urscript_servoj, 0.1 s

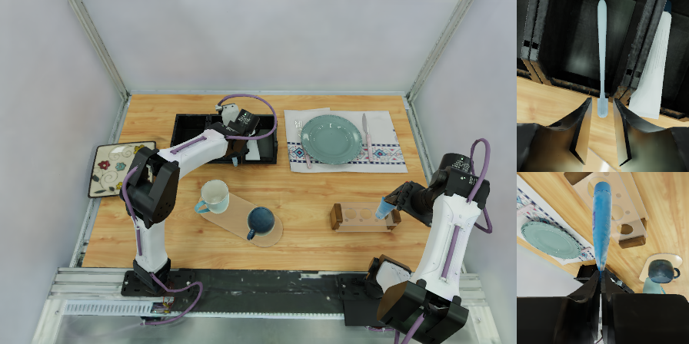R joints -27 57 62 -82 -11 96, 181 -324 205, 28 6 -96, -82 53 -20, 0. L joints -33 111 83 -31 -30 -41, 412 110 94, 63 18 -76, 27 -96 0, 27. Camera -172 10 947, 51 2 -86, 2 -100 -1
servoj([-0.4790, 0.9871, 1.0796, -1.4305, -0.1915, 1.6718]) # right
rq_move(255) # right
servoj([-0.5846, 1.9340, 1.4420, -0.5454, -0.5218, -0.7152]) # left
rq_move(174) # left

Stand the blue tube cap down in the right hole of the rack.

servoj([-0.4714, 1.0300, 1.1169, -1.4389, -0.1791, 1.6859]) # right
rq_move(177) # left
